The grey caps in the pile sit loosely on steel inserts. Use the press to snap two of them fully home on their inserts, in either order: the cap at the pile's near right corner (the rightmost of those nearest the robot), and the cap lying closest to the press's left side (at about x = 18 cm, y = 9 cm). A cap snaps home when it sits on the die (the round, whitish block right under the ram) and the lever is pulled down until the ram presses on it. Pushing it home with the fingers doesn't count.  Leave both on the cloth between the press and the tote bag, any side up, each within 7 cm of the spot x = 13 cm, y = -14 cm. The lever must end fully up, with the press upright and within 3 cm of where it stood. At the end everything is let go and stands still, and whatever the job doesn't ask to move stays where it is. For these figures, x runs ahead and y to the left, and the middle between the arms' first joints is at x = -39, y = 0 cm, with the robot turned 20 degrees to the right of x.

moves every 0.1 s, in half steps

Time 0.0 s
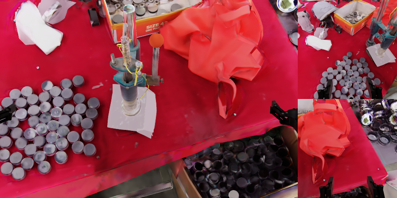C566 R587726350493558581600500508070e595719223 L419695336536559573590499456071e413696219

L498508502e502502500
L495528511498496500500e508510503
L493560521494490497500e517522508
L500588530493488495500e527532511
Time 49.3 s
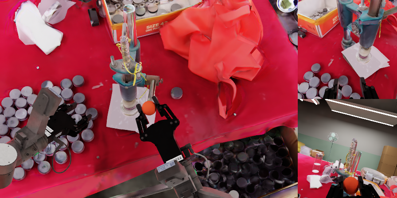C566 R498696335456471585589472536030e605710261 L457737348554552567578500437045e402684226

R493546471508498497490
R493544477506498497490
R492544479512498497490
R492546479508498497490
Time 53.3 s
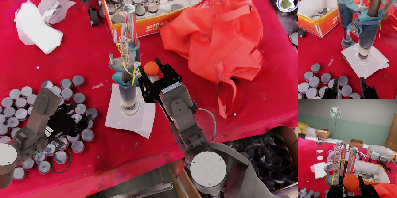C566 R499685355456506589589489545031e596711265 L457738348554552567578500437045e402684226

R507484543486500502490
R505486555480500502490
R506486563478502501490
R507488557480502502490
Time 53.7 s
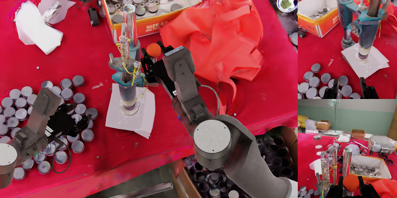C566 R501684364456517588589495545031e591709270 L457738348554552567578500437045e402684226

R505492543486500502490
R502494532490500503490
R502494516496500502516
R502492504500500500516
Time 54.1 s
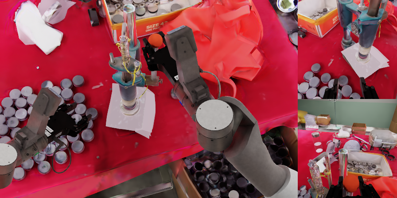C566 R501684370456524586589499545037e589707273 L457738348554552567578500437045e402684226

R510496483500500502514
R520500466e530506483
R532508450e542512469
R535512440
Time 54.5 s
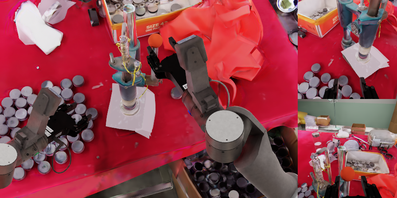C566 R506683363456524587589500545045e593709270 L457738348554552567578500437045e402684226

R524514453
R523526456
R528540453496500500500
R521536462
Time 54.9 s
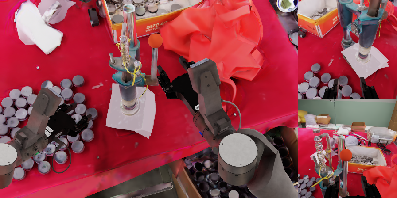C566 R512689354456525586589500545045e600711262 L457738348554552567578500437045e402684226

R514544471496500498500
R513558473496500498500
R509556477494500497500
R500558484494500499500
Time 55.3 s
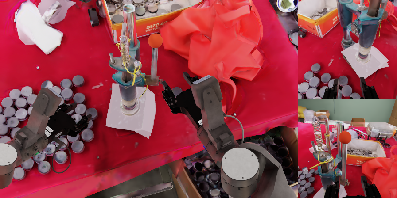C566 R514697351457527586589499545045e605712256 L457738348554552567578500437045e402684226

R494564485494500499500
R495560487494498497500
R487558492494498497500
R480564498
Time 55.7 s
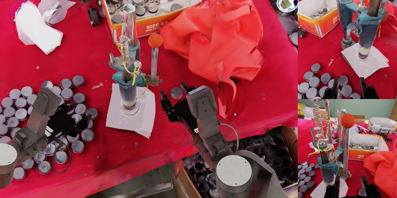C566 R512708349457530586589499545045e606713253 L457738348554552567578500437045e402684226

R480556496494500499500
R474554497494500499500
R468558502496500500500
R474552501
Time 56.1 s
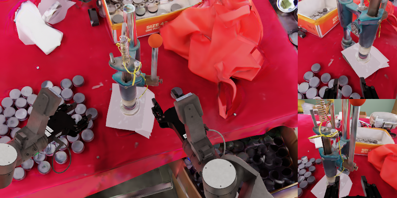C566 R508719350458532585590500544045e602714253 L457738348554552567578500437045e402684226

R474552501494500497500
R468558502
R472548501
R472552501494500499500
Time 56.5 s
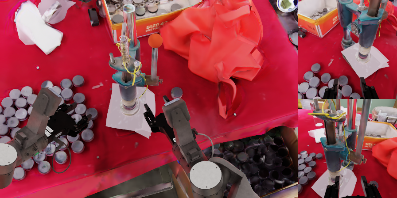C566 R504728350459534584590499544045e599715253 L457738348554552567578500437045e402684226

R468558502494500499500
R472548499
R474548501496500498500
R469552502
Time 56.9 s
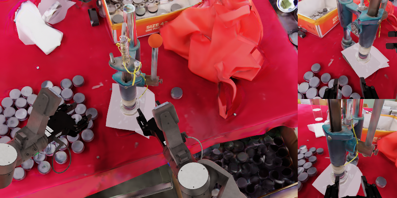C566 R498739351460537584590500544045e593716254 L457738348554552567578500437045e402684226

R472548501496498500500
R478538501
R481530504498500500500
R482528502
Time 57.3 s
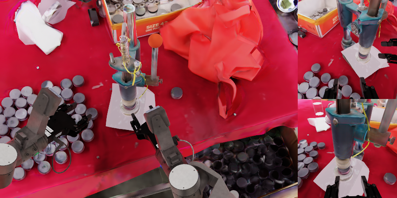C566 R494747352460539583590500544045e589717254 L457738348554552567578500437045e402684226

R484520502498500500500
R488516501
R488512501
R490512501
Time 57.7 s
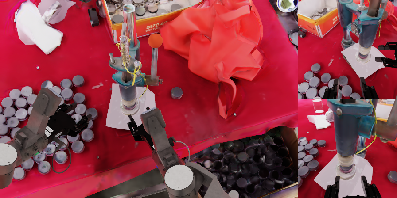C566 R492751352460540582590500544045e587717255 L457738348554552567578500437045e402684226

R490512501
R490510501498500500500
R490508501e494496513
R492502501e499496512
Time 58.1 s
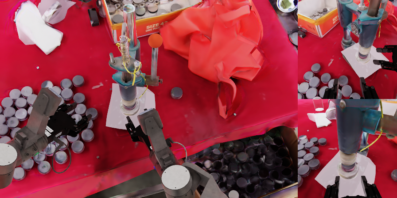C566 R491753352460541582590500544045e585717256 L457738348554552567578500437045e402684226

R496500502
hold
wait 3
R490500513
R484502528
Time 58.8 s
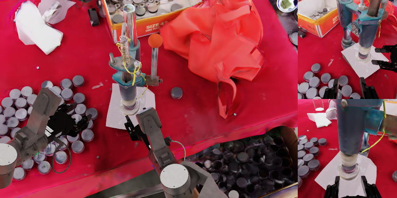C566 R490754353460541582590500544045e584716257 L457738348554552567578500437045e402684226

R479502540
R481504544
R483502538
R486502533
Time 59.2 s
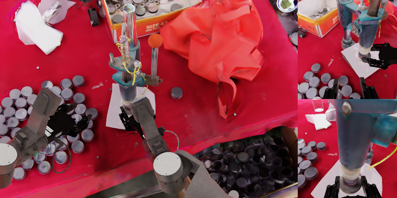C566 R486755361460541582590500544045e579714262 L457738348554552567578500437045e402684226

R491500523
R496500514500502500500e495488524
R499500506500502500460e502492518
R498498504502500498460
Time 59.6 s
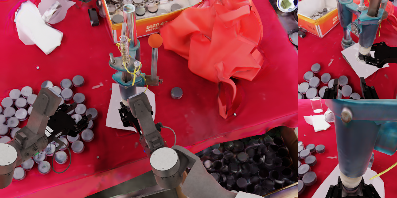C566 R485755363461541582590500543034e577713265 L457738348554552567578500437045e402684226

R502500502500500500467
R502500500500500500467
R500500500500500500467
R505496489
R511494477
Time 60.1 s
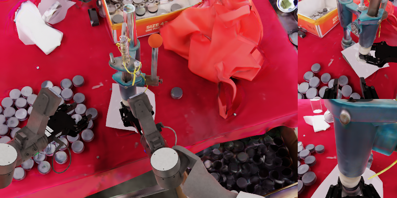C566 R486754362461541583590500543034e578713265 L457738348554552567578500437045e402684226

R519496462
R524498453
R541502459498502500490
R556504472498504500490
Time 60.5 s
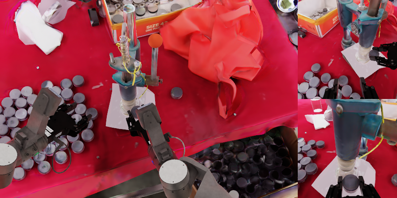C566 R492753355461541583591500542034e586715260 L457738348554552567578500437045e402684226

R567506496500508500490
R573506513500510500490
R547504512500506500490e530494500
R547504512500506500490e530494500
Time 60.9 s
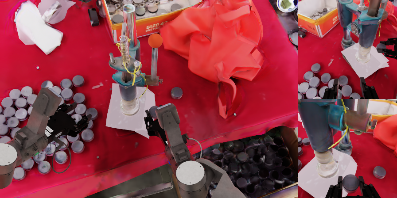C566 R503754356466541585593500538034e593715258 L457738348554552567578500437045e402684226

R556500517500506500490
R547502514
R538508517500504500490
R536516518500504502490
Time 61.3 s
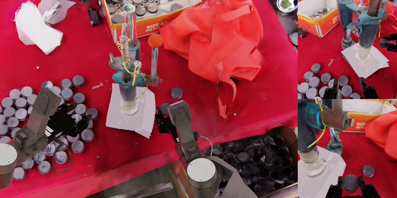C566 R512755359468541586594500535034e597714258 L457738348554552567578500437045e402684226

R534516516
R524520515
R514522516
R516522516
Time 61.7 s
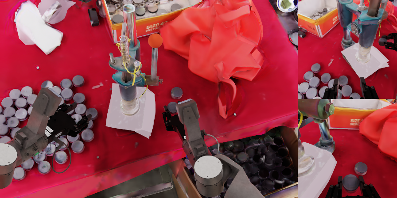C566 R516760362469541586594500534034e599713258 L457738348554552567578500437045e402684226

R510518513
R507516511
R505514509
R503512508
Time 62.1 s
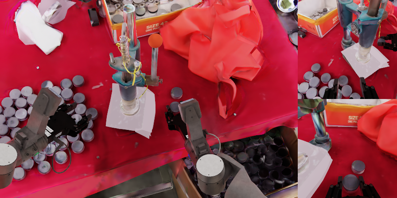C566 R518763364469541586594500534034e598713258 L457738348554552567578500437045e402684226

R501508506
R502508504
R500510502
R500510502
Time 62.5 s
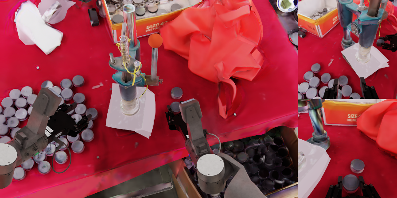C566 R519765365470541586594500533034e597713259 L457738348554552567578500437045e402684226

R498506500
hold
hold
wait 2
R498500498500500500514
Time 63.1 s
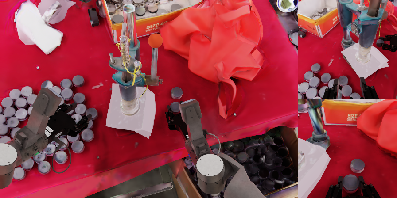C566 R518766365470541586594500533034e597714259 L457738348554552567578500437045e402684226

R500500498500500500513
R501482492500500500511
R504464484
R509444475
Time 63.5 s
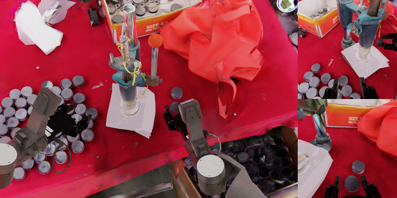C566 R518761362469541586594499534045e600713258 L457738348554552567578500437045e402684226

R516434468
R517426462
R517426458
R514442465
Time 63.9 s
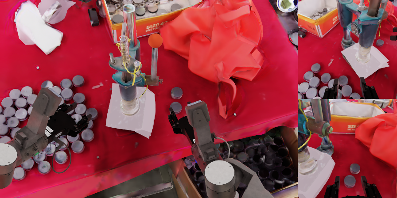C566 R521748356470541586594499534045e607712254 L457738348554552567578500437045e402684226

R511458475
R508480487
R504494497
R506502501
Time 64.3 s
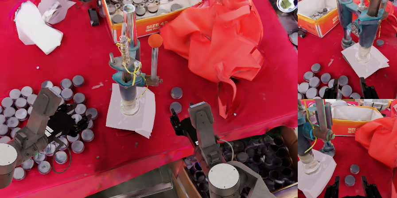C566 R521743353469540586594500534045e609711253 L457738348554552567578500437045e402684226

R506502501
R504502500
R504502500
hold
hold
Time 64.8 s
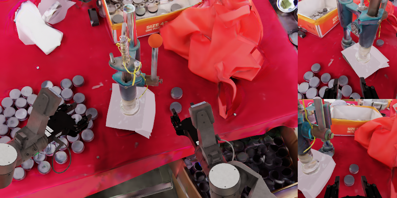C566 R522743353469541586594500534045e609711252 L457738348554552567578500437045e402684226

hold
hold
hold
hold
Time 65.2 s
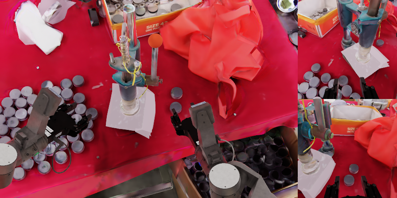C566 R522743353469541586594500534045e609711252 L457738348554552567578500437045e402684226

hold
hold
hold
hold
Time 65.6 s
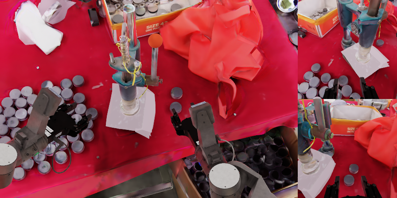C566 R522743353469541586594500534045e609711252 L457738348554552567578500437045e402684226

hold
hold
hold
hold
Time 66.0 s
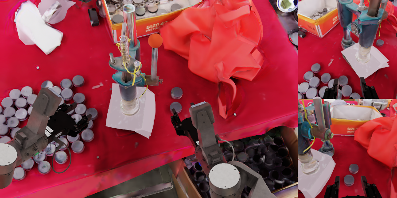C566 R522743353469541586594500534045e609711252 L457738348554552567578500437045e402684226

done
